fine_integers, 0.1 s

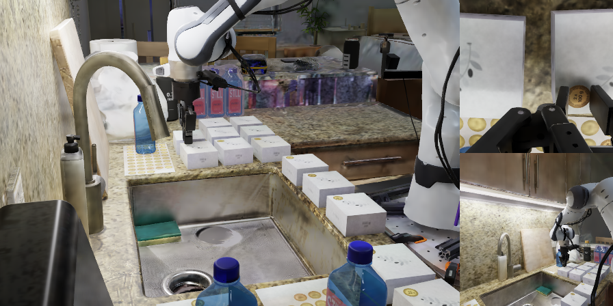R 449 -463 63, 0 1 -100, 15 99 1, 18. Camera 875 772 459, -39 -87 -32, -91 41 0
44946,-46324,6264,-2412,-31291,-108,1823

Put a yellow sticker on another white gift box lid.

45112,-46419,6139,-2405,-31310,4,796
